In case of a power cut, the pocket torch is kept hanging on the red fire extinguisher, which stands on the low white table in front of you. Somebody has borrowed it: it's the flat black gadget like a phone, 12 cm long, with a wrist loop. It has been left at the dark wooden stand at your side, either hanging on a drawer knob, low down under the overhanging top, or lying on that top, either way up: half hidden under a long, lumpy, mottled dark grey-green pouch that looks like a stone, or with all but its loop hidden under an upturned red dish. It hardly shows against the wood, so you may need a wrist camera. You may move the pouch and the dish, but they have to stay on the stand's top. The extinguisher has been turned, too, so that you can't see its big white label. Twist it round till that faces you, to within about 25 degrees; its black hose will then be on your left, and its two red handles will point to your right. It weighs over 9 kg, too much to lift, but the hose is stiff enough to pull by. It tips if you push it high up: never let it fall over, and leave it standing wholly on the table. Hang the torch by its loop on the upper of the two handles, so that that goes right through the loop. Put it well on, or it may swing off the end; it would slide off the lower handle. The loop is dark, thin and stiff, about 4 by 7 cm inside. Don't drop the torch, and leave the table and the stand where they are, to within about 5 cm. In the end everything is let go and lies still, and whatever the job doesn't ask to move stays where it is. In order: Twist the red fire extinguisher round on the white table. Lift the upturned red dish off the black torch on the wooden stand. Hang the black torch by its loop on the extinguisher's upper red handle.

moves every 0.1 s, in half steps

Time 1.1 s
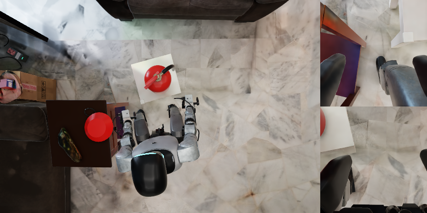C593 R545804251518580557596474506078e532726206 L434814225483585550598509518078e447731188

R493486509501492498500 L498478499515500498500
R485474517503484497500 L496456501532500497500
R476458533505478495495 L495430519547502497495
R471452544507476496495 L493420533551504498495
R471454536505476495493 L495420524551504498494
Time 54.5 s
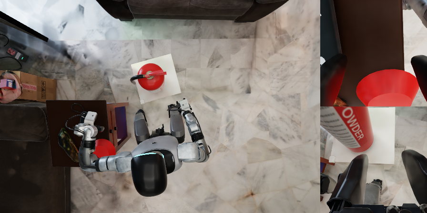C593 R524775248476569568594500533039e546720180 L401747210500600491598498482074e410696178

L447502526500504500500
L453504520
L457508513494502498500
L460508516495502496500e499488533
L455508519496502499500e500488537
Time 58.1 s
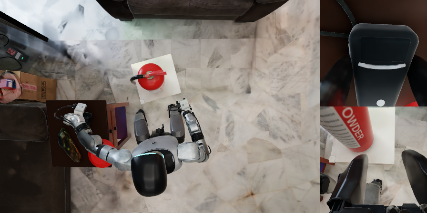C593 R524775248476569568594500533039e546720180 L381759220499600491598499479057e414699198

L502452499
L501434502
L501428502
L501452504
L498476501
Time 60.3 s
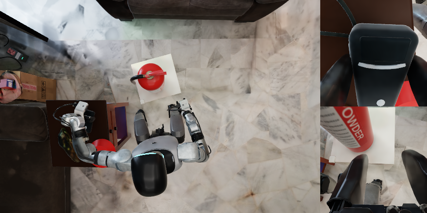C593 R524775248476569568594500533039e546720180 L394744224511599498596489473057e410691190

L584482528515510475490e497482489
L562486522512508480490e498482493
L565488519510508480490
L576492517511510476490
L587484525516510473490
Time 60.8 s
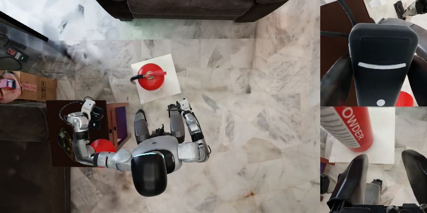C593 R524775248476569568594500533039e546720180 L408741229525597506592479467057e410689188

L565486520514508481490
L565486520514508481490
L578488520513510477490
L593486522516512473490
L568488517512508480490
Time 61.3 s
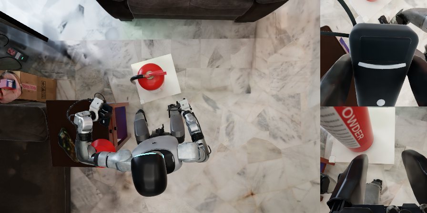C593 R524775248476569568594500533039e546720180 L422738233538592513586470459057e410692188

L568488515512508479490
L577490515515510477490
L596490515516512471490
L565488512512510480490e503514503
L566488510512508480490e503514503
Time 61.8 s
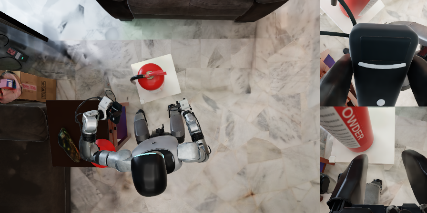C593 R524775248476569568594500533039e546720180 L436737236550585519580464452057e411698189

L576492509513510477490
L599492509517514469490
L569490507512510479490
L567488506512510480490
L574490509512510479490
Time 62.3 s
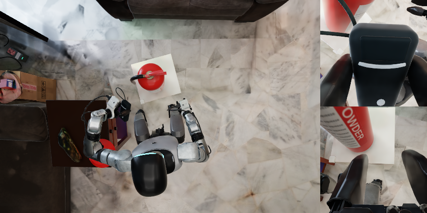C593 R524775248476569568594500533039e546720180 L450736238562575523572458444057e413704190

L595490508516514471490
L565492504512510480490e510520503
L567490505512510479490e510516503
L580490504513512477490
L602486506515514469490
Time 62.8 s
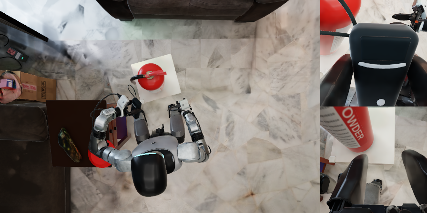C593 R524775248476569568594500533039e546720180 L465735241573563526562455436057e417710192

L571490499510510478490
L571490499510510478490
L580490502513512477490
L596486504518514472490
L566490502514510481490
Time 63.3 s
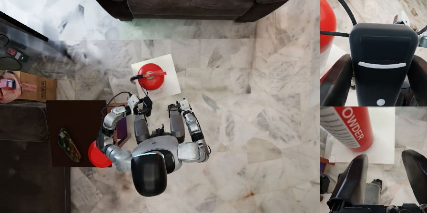C593 R524775248476569568594500533039e546720180 L480735243583550526551453428057e424718195

L568490503512510479490
L578490503513512477490
L596486504517514469490
L568488501512510479490
L570484501512510479490
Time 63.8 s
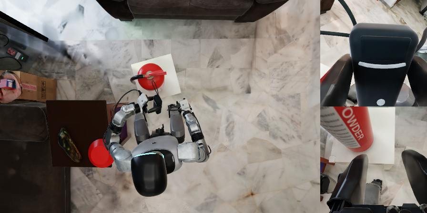C593 R524775248476569568594500533039e546720180 L493735245589537526542453422057e431722197

L579484500513512475490
L597480503517516469490
L569484499514512479490
L566484510514512479490
L574482519515512475490
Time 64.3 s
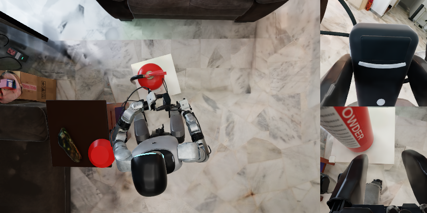C593 R524775248476569568594500533039e546720180 L505735248594525523532455417057e438725200

L556484539513510477490
L525490543508508486490
L509490540505506491490
L508486529503506490490
L510484524503504488490
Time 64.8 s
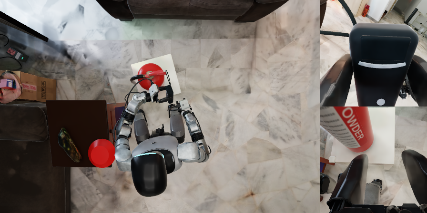C593 R524775248476569568594500533039e546720180 L508736258596518522527457414057e445722209

L510482517503504490490
L513480512503504490490
L514480510503506490490
L517478507505506491490
L517478507505504491490
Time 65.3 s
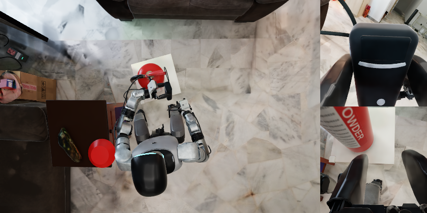C593 R524775248476569568594500533039e546720180 L507737263596518522528457414057e446720212

L517478505505504491490
L517478505505506491490
L518478503505506491490
L519476497505506491490
L521476493505506491490
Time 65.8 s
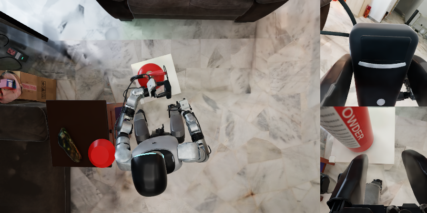C593 R524775248476569568594500533039e546720180 L506738265596518522528456414057e447719214

L523474492505506491490
L523474494505506491490
L523474494505506491490
L516478494504504493490
L510486494504502495490
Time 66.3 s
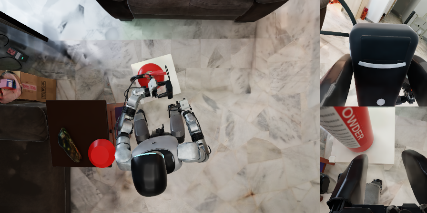C593 R524775248476569568594500533039e546720180 L508735264597515521525457413057e448719214

L507492498
hold
L501504498
hold
hold
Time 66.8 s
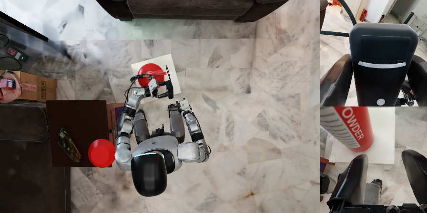C593 R524775248476569568594500533039e546720180 L509734264597513521524458413057e448719214

hold
hold
L485492500
L473486501
L463488498
L457496496
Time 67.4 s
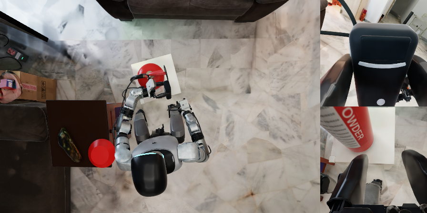C593 R524775248476569568594500533039e546720180 L505733263597514520524458413057e445719213

L455504496502500499490
L455508496506500500490
L455512496512500503490
L455518496513498506490
L458526494516498509490
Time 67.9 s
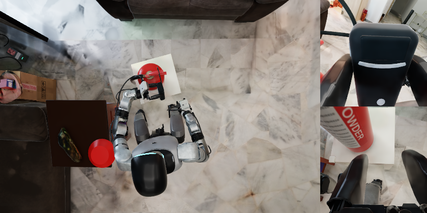C593 R524775248476569568594500533039e546720180 L496736262597513520524463410057e440720210

L462526493521498508490
L472520496515498506490
L478520496514498508490
L481522495514498508490
L479524494514498508490
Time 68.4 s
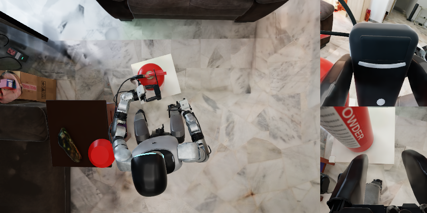C593 R524775248476569568594500533039e546720180 L492740260596514523526475407057e438721207

L485518496510498507490
L488518497507498506490
L490518497505498505490
L490520497505498505490
L492520498505500505490
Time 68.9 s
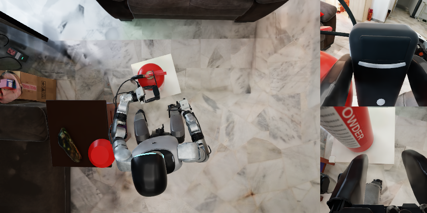C593 R524775248476569568594500533039e546720180 L490742259596515524527480406057e438722206

L493520496505500505490
L495518496503500505490
L497512497
L496510499
L496510499
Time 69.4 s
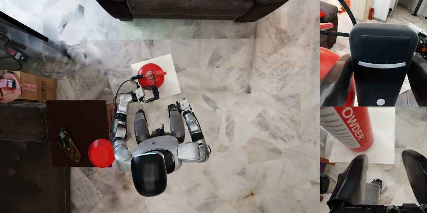C593 R524775248476569568594500533039e546720180 L489744259596516525527483405057e438722205

L496510499
L497508497
L499508498
L501506498
L499506498
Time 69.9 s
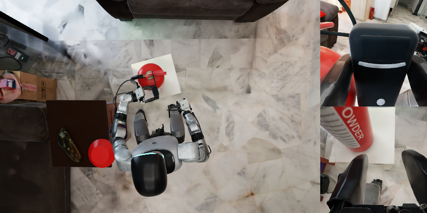C593 R524775248476569568594500533039e546720180 L489744259595516525528483405057e438722205

L499504498
L499504498
L501504496
L501504496
L501504498
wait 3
L495504496500502500490
L491504495500506500490
L493504496
L497504497500504500522
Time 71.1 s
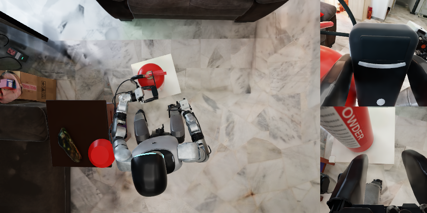C593 R524775248476569568594500533039e546720180 L488745259596516523525484405058e439722206

L499504498498500499522
L498502499500500500518
L497490510505496497500
L499488512507496498500
L499488512505496497500
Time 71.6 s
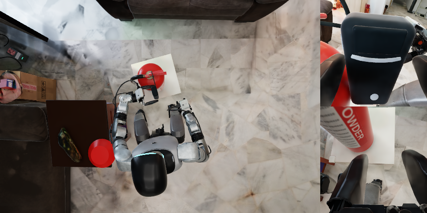C593 R524775248476569568594500533039e546720180 L489747257596518521524482405077e439722206

L499490510
L498492506
L499496504
hold
hold
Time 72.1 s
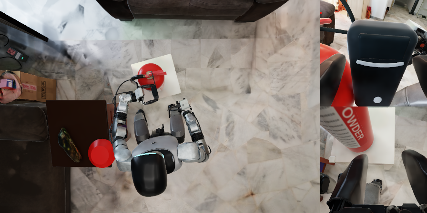C593 R524775248476569568594500533039e546720180 L488745258596516522525482405077e439722206

hold
hold
L479496494
L455492489
L440490483500500500500
L439490481500498500500
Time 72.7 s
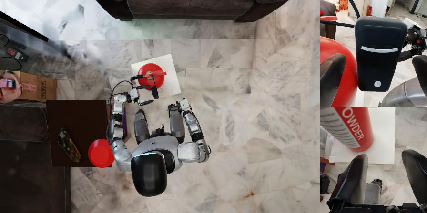C593 R524775248476569568594500533039e546720180 L481744257596517523525483405077e434721203

L438488468499488504500
L437488457496480507500
L448484456498480508500
L456490465498476508500
L453502468497468512500
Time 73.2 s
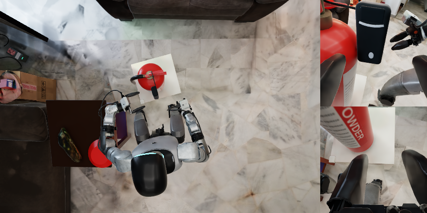C593 R524775248476569568594500533039e546720180 L467744248590524537541482411077e424720188

L453518474496462515500
L457524482496460515500
L461530485496458515500
L457534482495458519500
L457536482496458522500
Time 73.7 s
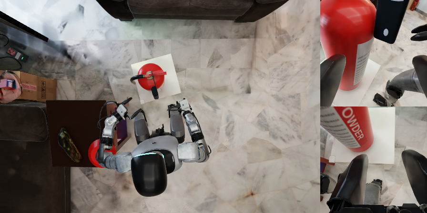C593 R524775248476569568594500533039e546720180 L460750243574534558566482427077e422718174

L455538481496460522500
L455540481494460521500
L455538481494460521500
L462536481495462519500
L466534480493468517500
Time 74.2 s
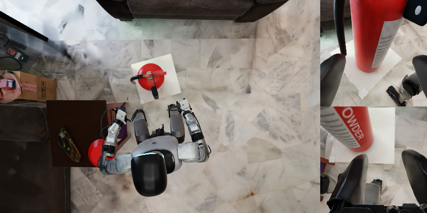C593 R524775248476569568594500533039e546720180 L451758240547546575587490452077e424717164

L472528482494474515500
L482520484495484511500
L485518485495488509500
L486518484496488507500
L486520482496488507500
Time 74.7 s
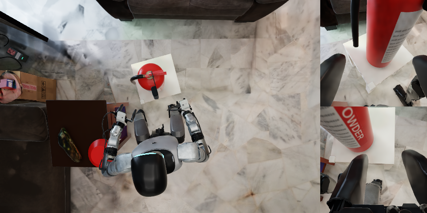C593 R524775248476569568594500533039e546720180 L446762238532550581594495466077e427717161

L488518484496490507500
L488516484496490507500
L488518482494490507500
L488518482494490507500
L492516485496494507500
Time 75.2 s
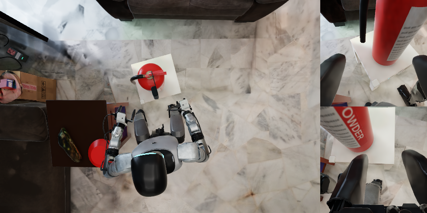C593 R524775248476569568594500533039e546720180 L444764237524552582596497473077e428718160

L496512486496498505500
L497510487
L498510485
L498510485
L498510485
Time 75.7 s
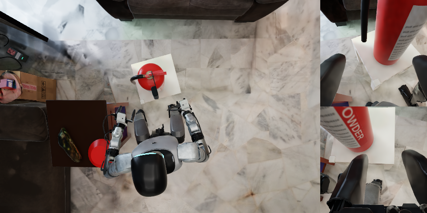C593 R524775248476569568594500533039e546720180 L444765237523552582597498474077e429718159

L498506491
L499504496
hold
hold
hold
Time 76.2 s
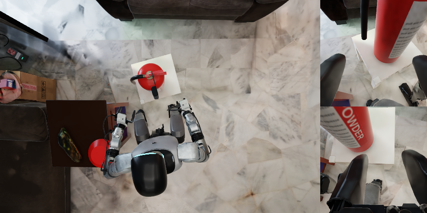C593 R524775248476569568594500533039e546720180 L444765236522553582597499474077e429718159

hold
hold
hold
hold
hold
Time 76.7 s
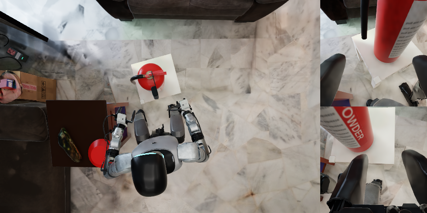C593 R524775248476569568594500533039e546720180 L444766236522553582597499474077e429718159

hold
hold
hold
hold
hold
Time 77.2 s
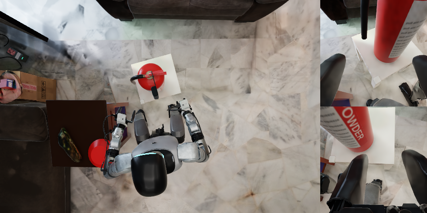C593 R524775248476569568594500533039e546720180 L444766236522553582597499474077e429718159

done
